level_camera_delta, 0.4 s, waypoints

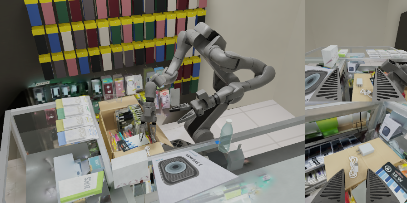R -37 1182 1298, -8 78 -62, -99 -1 11, 64. L 128 952 1248, -92 21 -34, -35 0 94, 100. Camera 1443, 0 56 83, 100 0 0

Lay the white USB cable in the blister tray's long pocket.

R504498475502494498499 L500500501500500500499
